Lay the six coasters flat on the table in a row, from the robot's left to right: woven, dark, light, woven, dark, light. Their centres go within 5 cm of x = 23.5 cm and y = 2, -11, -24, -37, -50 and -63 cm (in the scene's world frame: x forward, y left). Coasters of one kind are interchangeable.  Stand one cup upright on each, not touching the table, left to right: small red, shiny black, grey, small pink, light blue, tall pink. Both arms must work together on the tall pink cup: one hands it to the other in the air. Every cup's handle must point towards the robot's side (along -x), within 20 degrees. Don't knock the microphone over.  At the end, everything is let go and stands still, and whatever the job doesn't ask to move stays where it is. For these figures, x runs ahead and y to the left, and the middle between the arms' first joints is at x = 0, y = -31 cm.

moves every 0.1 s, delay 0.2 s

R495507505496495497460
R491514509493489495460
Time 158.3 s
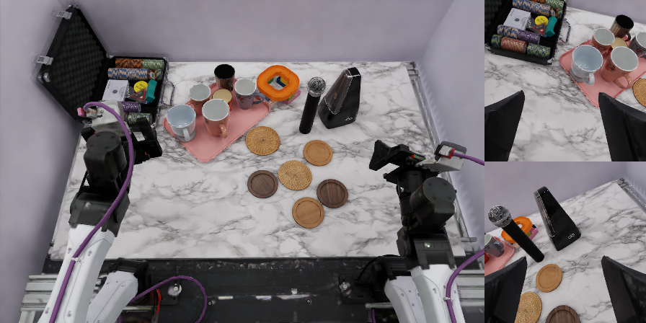C561 R594676358516503599593532484084 L442677363494528596599486511085

R486522514489484491460
R483523516488480488462
R478521517489477486467
R476515517492475485482
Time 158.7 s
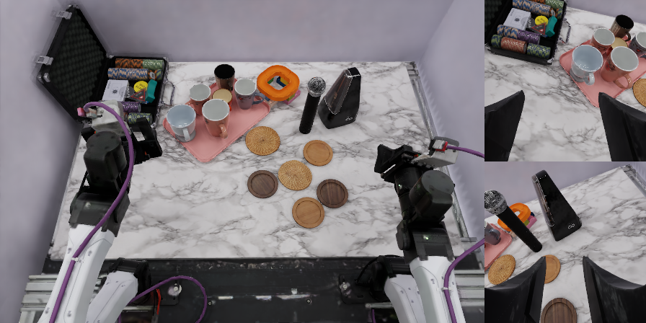C561 R592682361509513599595529488033 L442677363494528596599486511085

R477509518494475484500
R478501520497475483500
R479498522499475482500
R479497523501476481500
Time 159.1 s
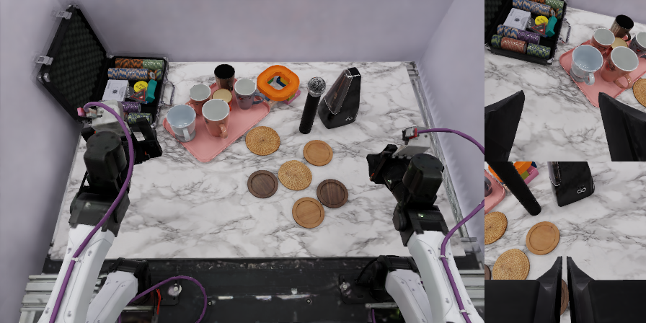C561 R586697365490534593598518504005 L442677363494528596599486511085

R478501524501476480500
R477503525501475480500
R479504526502476479500
R480505527502476479500
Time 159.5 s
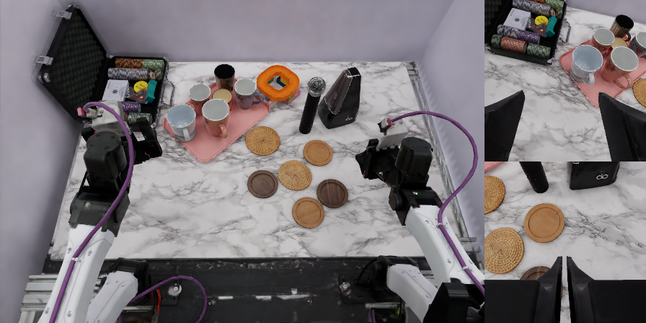C561 R580705370477547585597506523005 L442677363494528596599486511085

R479507527502477478500
R479509528502477478500
R479511528503478477500
R483513526503481477500
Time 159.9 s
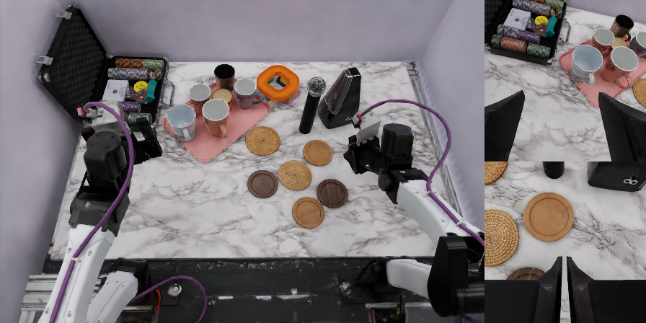C561 R574712376468557576589492544005 L442677363494528596599486511085

R489506521504486482500
R492502520505488484500
R494499520506490486500
R492499520506490486500
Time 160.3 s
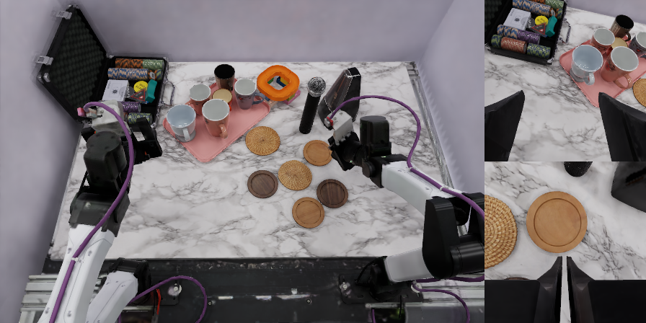C561 R568720381465566567577479560005 L442677363494528596599486511085

R492500518505491488500
R494497517505493490500
R495493518506494492500
R495492517506495493500
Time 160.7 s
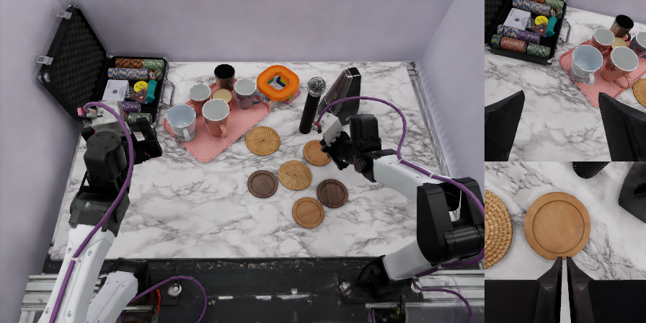C561 R566725383467570564569471567005 L442677363494528596599486511085

R494493517506495493500
R493493516506495493500
R493492517506495494500
R495489516506496495500
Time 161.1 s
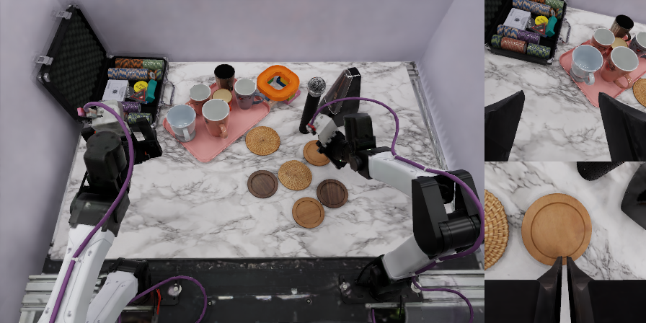C561 R565727385469572562564467570005 L442677363494528596599486511085

R496487515507498497500
R497485514507498498500
R496486513506498499500
R496486513506498499500
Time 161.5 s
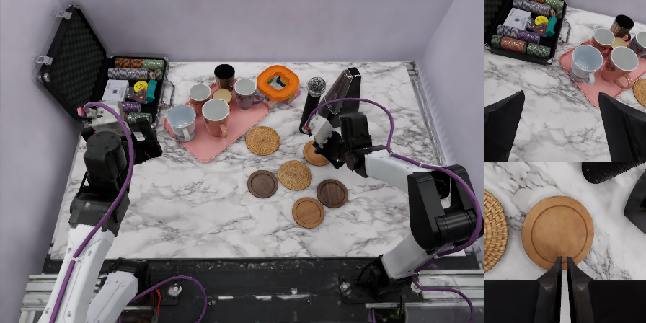C561 R564728385470573562561465571005 L442677363494528596599486511085

R496486513506499499500
R497487511505499499500
R498491508504499500500
R499495504
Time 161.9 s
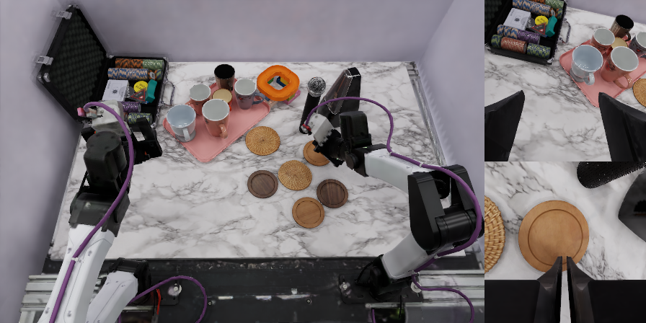C561 R564726387469571563560463571005 L442677363494528596599486511085

hold
hold
hold
R501508501 L511506501497505500489
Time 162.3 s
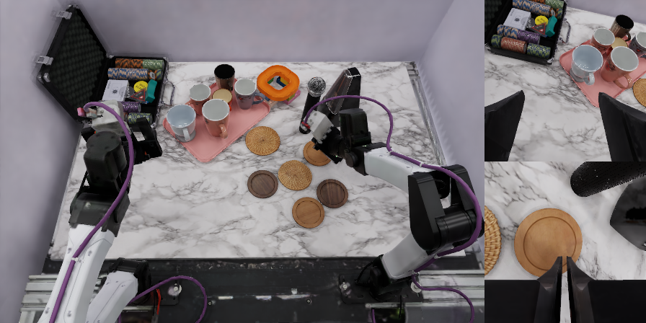C561 R563725389469570565559461570005 L442677363494528596599486511085

R502517502500501500500 L522513501495510501489
R502521502 L534520502492515501491
R503525499 L542524502490519502500
R504524495 L545527501489520503500
R504523492 L545527501489521503500
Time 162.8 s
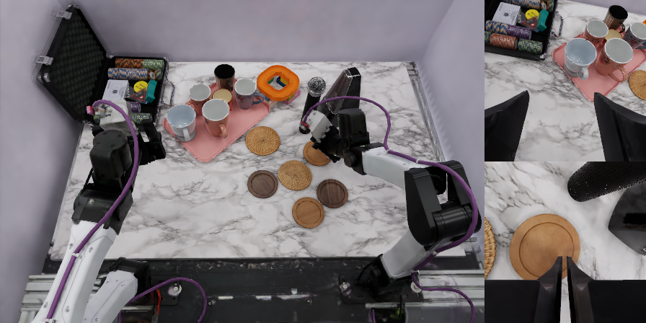C561 R563727391469568566560460569005 L447680364501532595599487504074

R505523491497501499500 L546526500490521504500
R505523490497501499500 L545524500490521504500
R505520490497501499500 L546522500491522505500
R505518490496501499500 L546520501492522505500
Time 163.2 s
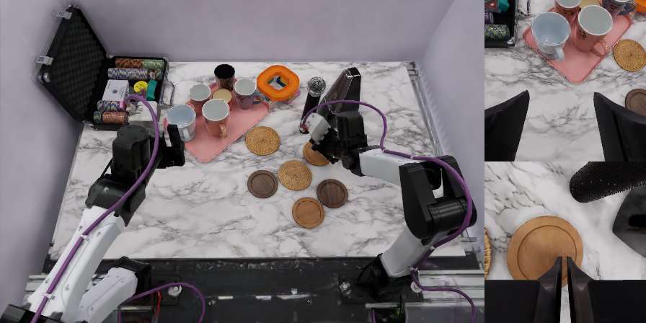C561 R562730392469567567560459569005 L459689364517544588598489486074

R508515489496501499500 L546516502493522504500
R511514488496501499500 L547511503495522504500
R517513486496501500500 L547506505496522503500
R523513483496501500500 L548504506497522503500
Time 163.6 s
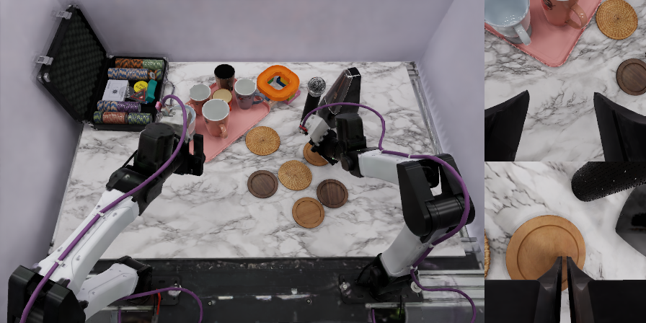C561 R563731392469567567560459569005 L471700362531557576594491468074

R533512481496501500500 L549505506498522504500
R538511477496500500500 L549506506498522504500
R542511472495499500500 L550507506498522504500
R540511469495498500500 L549506507498522504500
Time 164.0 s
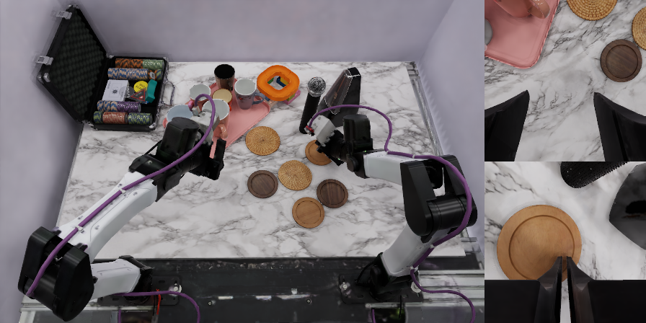C561 R569732392470567568561458567005 L483707362540566563587493451074

R535511464494497500500 L549506507498522504500
R530511460494497501500 L549508505498522505500
R522511453494496501500 L549510503497522506500
R517511448494496502500 L548513501497522507500
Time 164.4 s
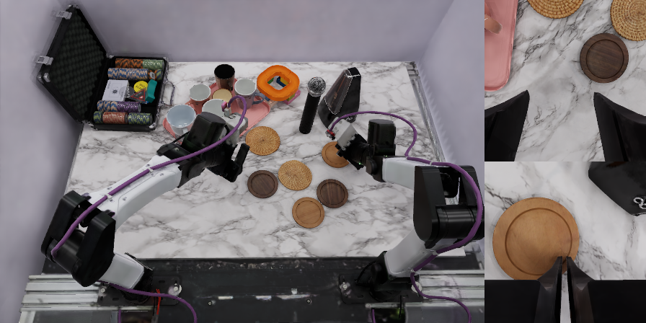C561 R583732388473566570562456565005 L495713363547573550577495436074

R508511444494496502500 L547514501497522507500
R502510443494496503500 L545515500497522508500
R497511442494496503500 L544515500497522508500
R495511442494497504500 L544515499497522508500
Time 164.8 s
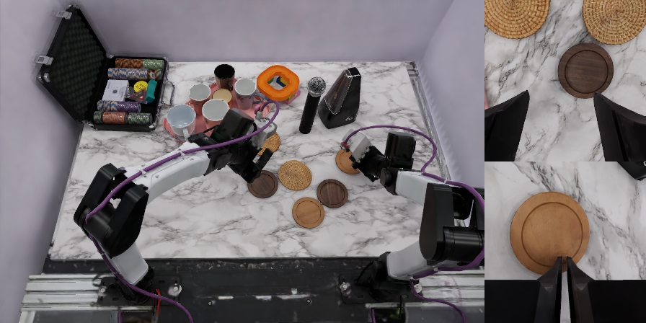C561 R590732378474567570561456565005 L508720365549579537563497423074

R495512440494497504500 L541514498497521508500
R495513438494497504500 L538514496497520508500
R495514442493497504500 L531511496497517507500
R493516446492497504500 L519505495498512505500
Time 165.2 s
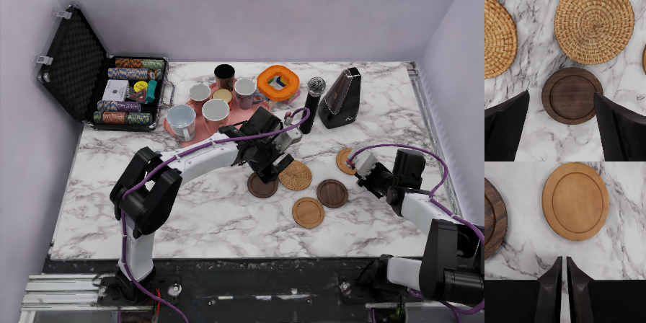C561 R592730365474566570560454565005 L520726367547584526548500412074

R492518448491497505500 L509500494498508502500
R491521452491497506500 L503495495498505501500
R490521457490497506500 L504493497499504499500
R488521467491497506500 L505493498499503499500
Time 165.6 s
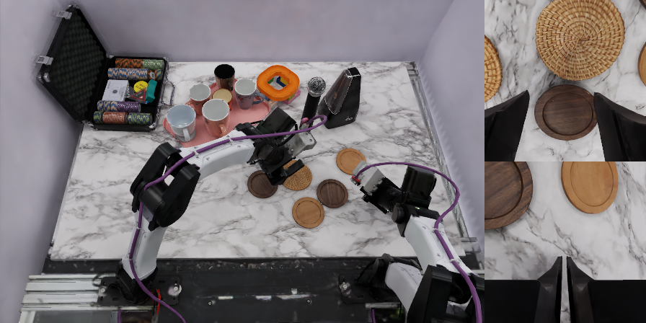C561 R593729354475565572560452564005 L525730366545587520540501408074

R486521474491496506500 L506493498500503498500
R487506480491497506500 L505493499500502498500
R489489486492498506500 L504496498
R490477490493498506500 L503497498
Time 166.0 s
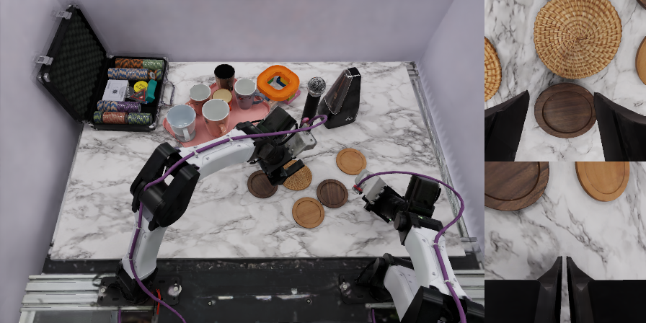C561 R593730349475566570559453566005 L525729366545587519538500408074

R498465498494504507500 L502498499
R502467498491509510500 L501498499
R504472496488512512500 L501499500
R510476496485518515500
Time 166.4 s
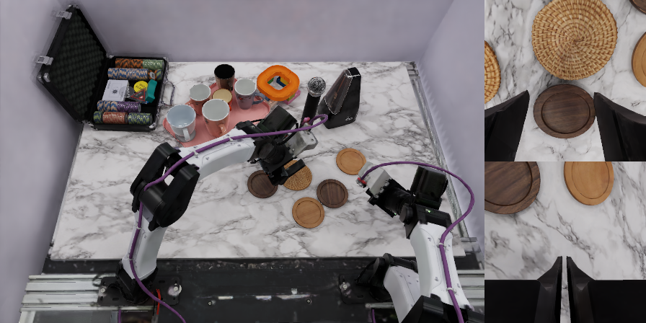C561 R594720350474566570560454566005 L526728366546587518537499407074

R514478496484522516500
R518478497484525517500
R519477498484526518500
R519476498485527519500
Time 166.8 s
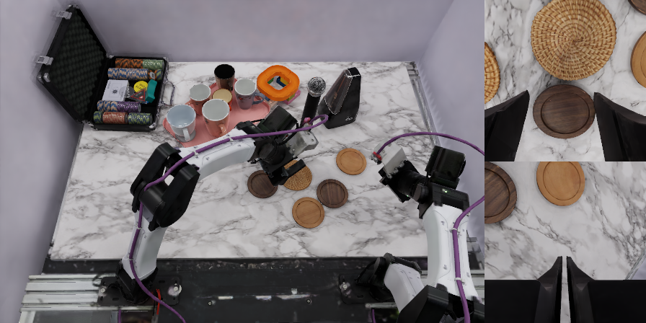C561 R599707354479568570572462559005 L526728366546587518537499407074

R517478497486526519500
R510487493488520516500
R506492492489518515500
R504495491490515514500
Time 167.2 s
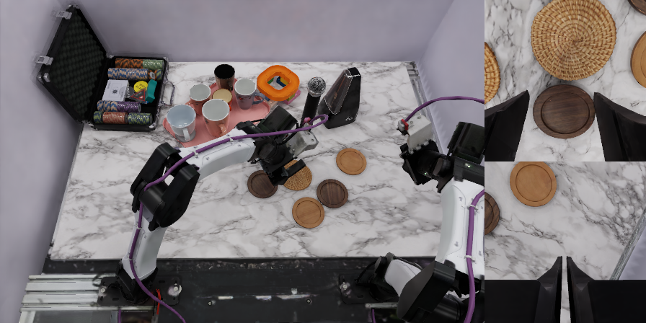C561 R607696359486571569587475543005 L526728366546587518537499407074

R505494493491515513500
R505494494492513512500
R503496494493512511500
R502498493493510510500
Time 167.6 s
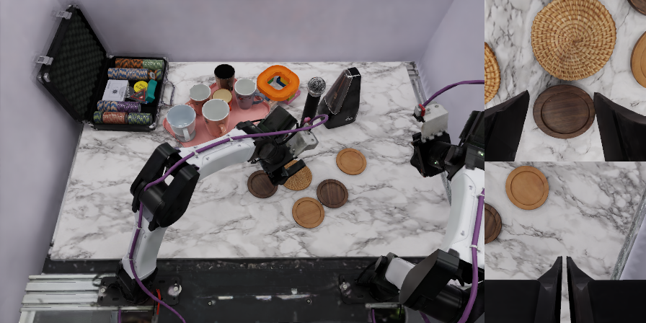C561 R610692360489573568593484533005 L526728366546587518537499407074

R501499493494509509500
R501499493494509509500
R501499494495509508500
R501500494495508508500
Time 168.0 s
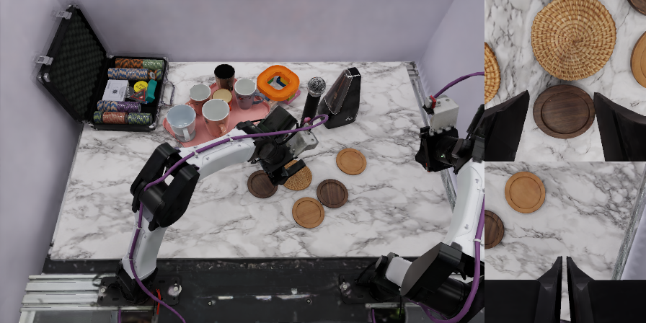C561 R612689360490573567596489526005 L526728366546587518537499407074

R500502494495507507500
R499504493495505507500
R498505493495504506500
R498506492495504506500
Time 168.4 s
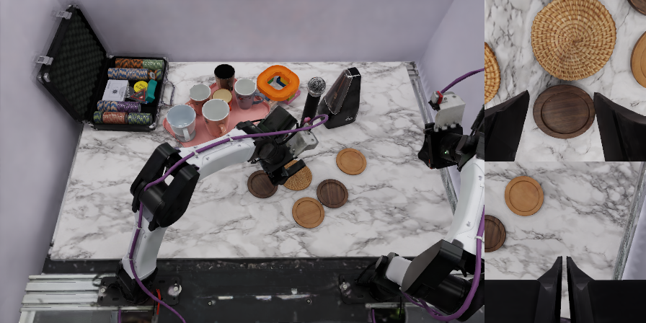C561 R613687361491573567597492522005 L526728366546587518537499407074

R497505493496503505500
R497505493496503505500
R497504494497502504500
R498503495497502503500
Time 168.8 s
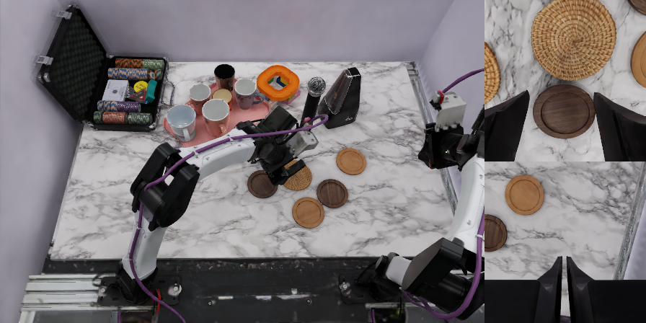C561 R613688360491574566598494520005 L526728366546587518537499407074

R498502498
hold
hold
hold
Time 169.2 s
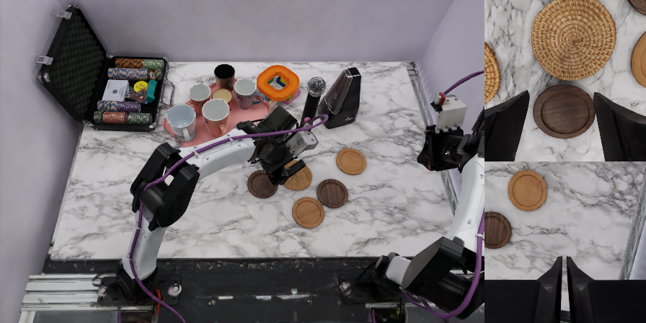C561 R613689359490576564598498518005 L526728366546587518537499407073

hold
L499509499
L498517498500501500500
L498525497
L495534495
L495535494
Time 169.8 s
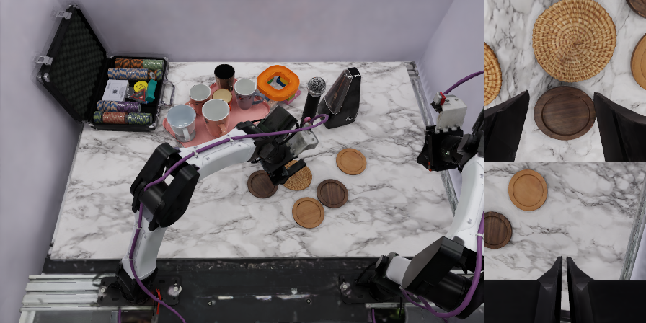C561 R613689359490576564598498518005 L526728366547586519537500407073

L496532495
L497526496
L497521496
L496517496
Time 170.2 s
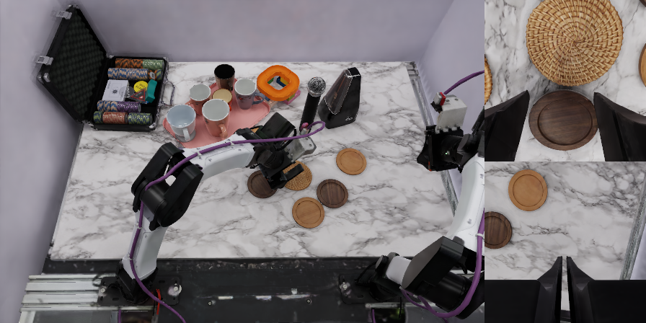C561 R613689359490576564598498518005 L526734366547586519537500407073

L496516495498501502500
L488517492498501503500
L482516489498501503500
L470511485498501502500
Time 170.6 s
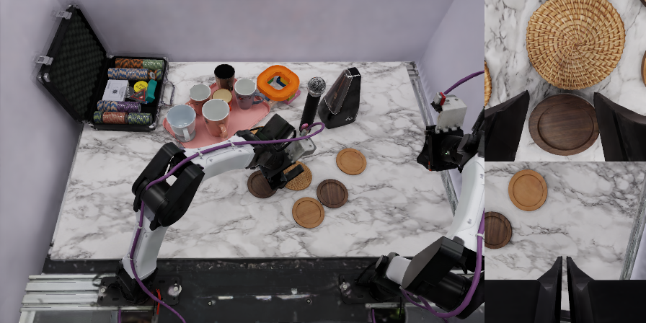C561 R613689359490576564598498518005 L526735366548586519537500407073

L500500500500500500500
L500500500
L504500502
hold
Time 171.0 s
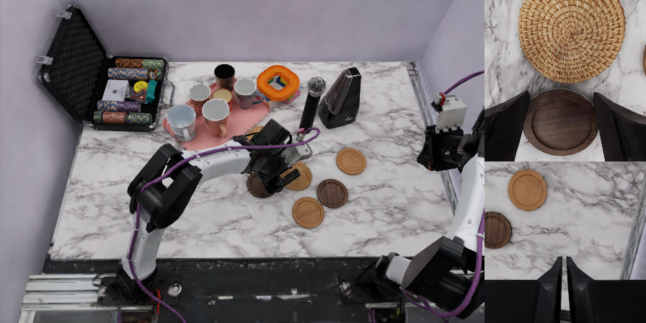C561 R613689359490576564598498518005 L525737364549585520536501407073

hold
hold
L495501499
L491502498498499502500
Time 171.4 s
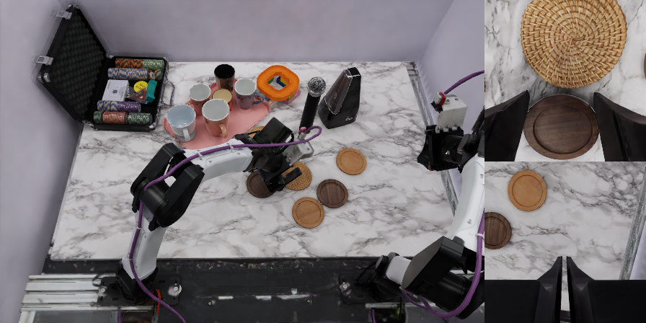C561 R613689359490576564598498518005 L525737365549585519536501407073

L488503497498499503500
L485504495497499504500
L479505492497500504500
L473505489497500504500
L460505483497500504500
L447506478497500504500
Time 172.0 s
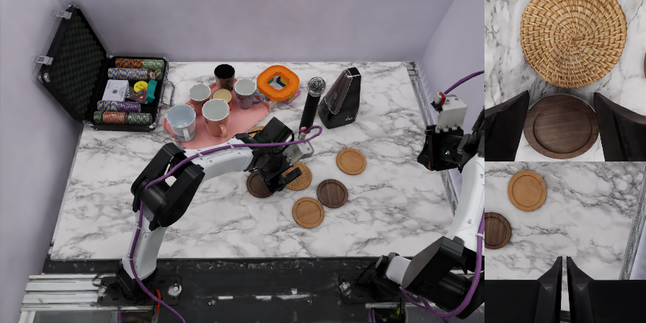C561 R613689359490576564598498518005 L525737365548586519536500407073

L446505477497500504500
L446505477497500503500
L448505478498501503500
L451505478498501502500
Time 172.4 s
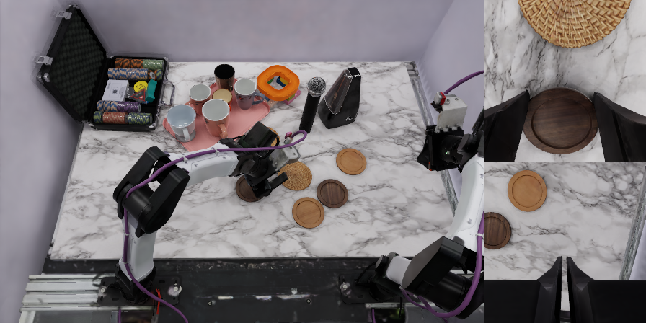C561 R613689359490576564598498518005 L514737360547586519537500407073

L450504477498501502500
L450504477
L453504477
L452504477
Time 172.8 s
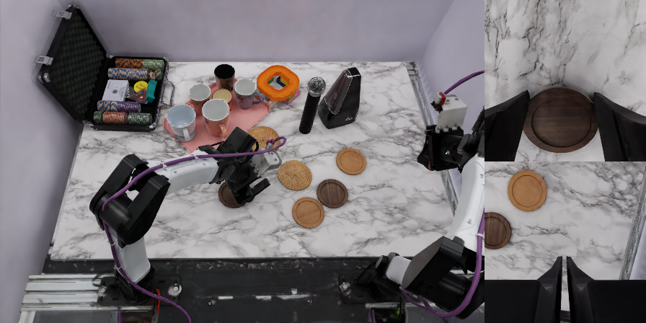C561 R613689359490576564598498518005 L501737356546587519538500407073

L452504476
L455504476498502501500
L453504474498502501500
L454504473498503501500
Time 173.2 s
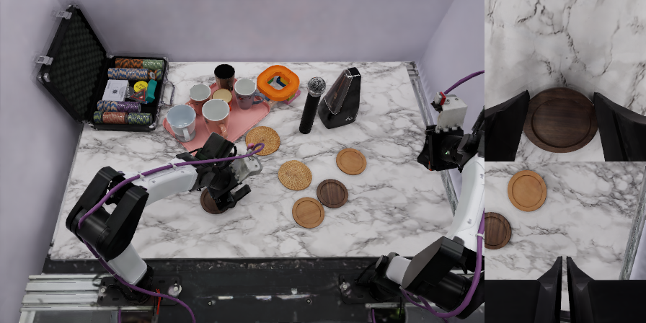C561 R613689359490576564598498518005 L489737351546587519539500408073

L457504473498503500500
L460504474498503500500
L464504475498504500500
L472503478498504500500
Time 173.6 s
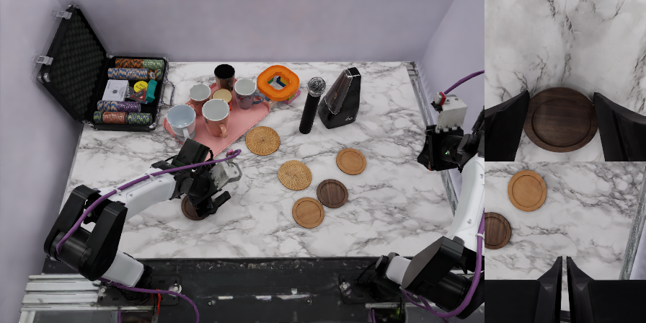C561 R613689359490576564598498518005 L476737347545587520539501408073

L477503480497504499500
L487503483498503499500
L493503486498503498500
L501484489498502498500
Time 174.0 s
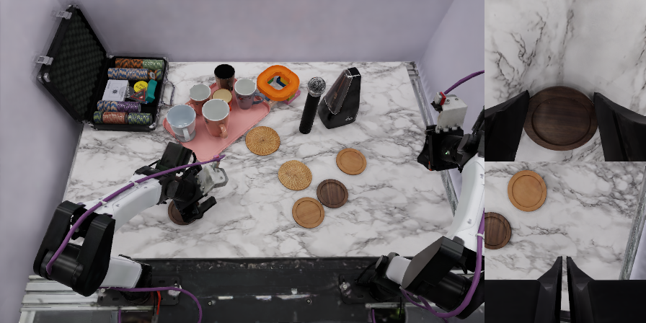C561 R613689359490576564598498518005 L467737343544588519538501408073

L507465493498502498500
L520459500498502498508
L533459509501501497508
L534473506499500498506
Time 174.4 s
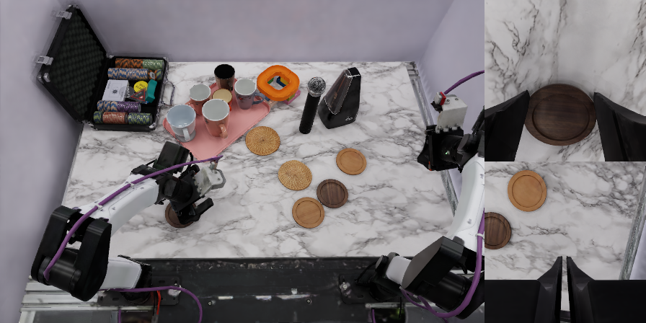C561 R613689359490576564598498518005 L467733342543589517537500407074

L533490504496498500500
L533499508496497501500
L537500513498497500500
L541499517500497499500
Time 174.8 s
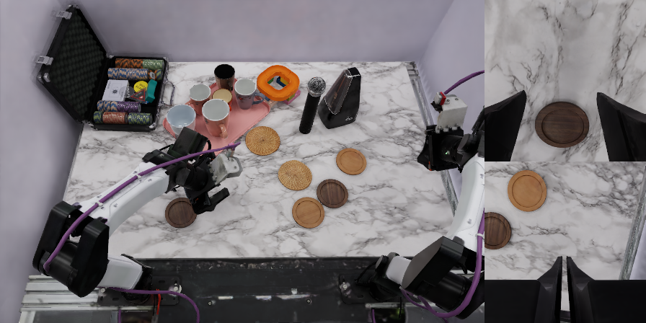C561 R613689359490576564598498518005 L478724345546588516533500405080

L544496521502496498500
L545495523503496497500
L545495523503497497500
L545495523502497497500
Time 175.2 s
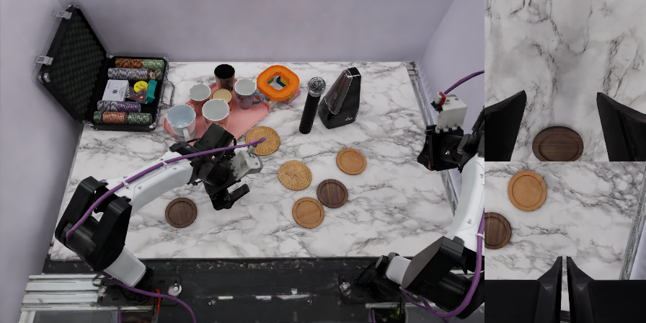C561 R613689359490576564598498518005 L490726348544589512532498405080

L544495523502497497500
L545495522502497497500
L545495521502498497500
L544496520502498498500
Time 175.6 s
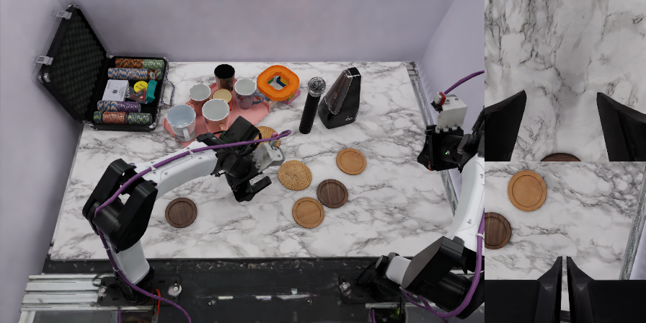C561 R613689359490576564598498518005 L504726354544589513531498405080

L544496519502498498500
L542498517
L540498515
L540498516
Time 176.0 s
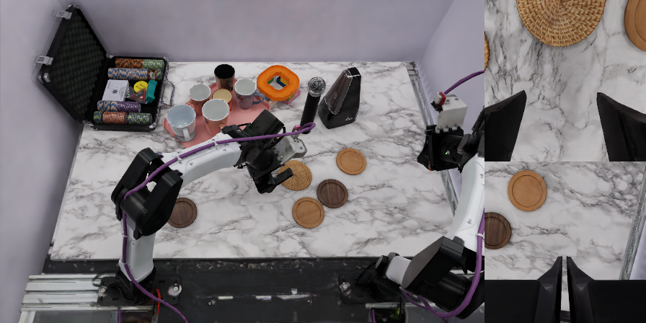C561 R613689359490576564598498518005 L519726360546588514531499405080

L540498516499498500500
L539498515
L536499513
L529500509499499501500
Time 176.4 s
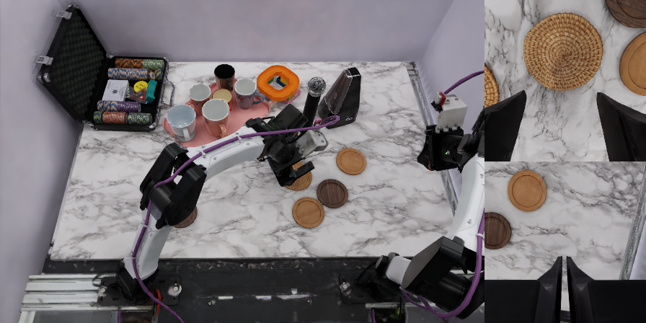C561 R613689359490576564598498518005 L533726366546587515530500405080

L523500506
L517499505
L514498505
L511498504
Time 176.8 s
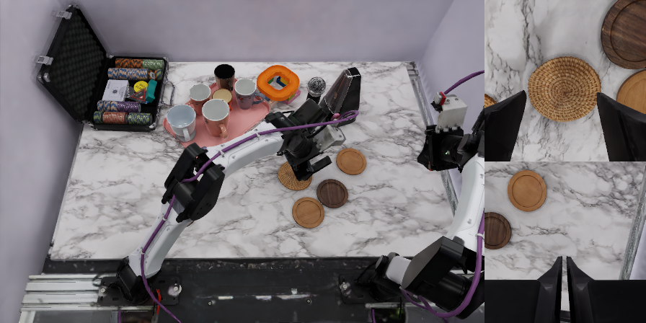C561 R613689359490576564598498518005 L544727370546587514530500404080

L507499502
L505499501
L506499501
L508497503
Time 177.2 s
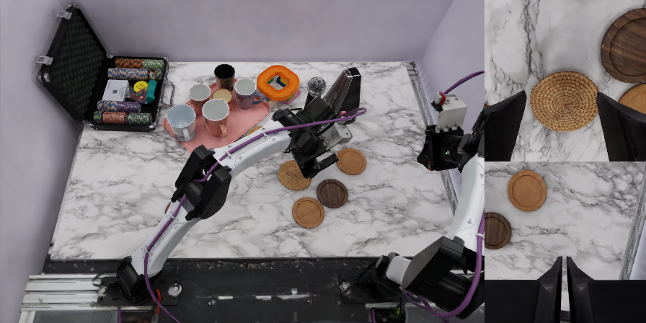C561 R613689359490576564598498518005 L547727372546588514530500405080

L509498503
L508498502
L505499501
L502498500
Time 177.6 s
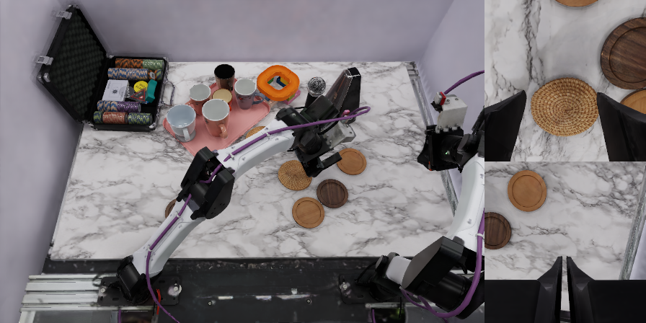C561 R613689359490576564598498518005 L550727373546588514530500405080

L500498499
L500497500
L501497501
L502496501
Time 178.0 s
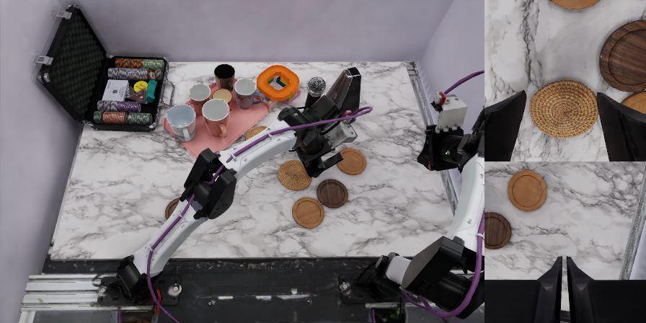C561 R613689359490576564598498518005 L550728372545588514530499405080

L502497501
L502497501
L501498501
L501498500
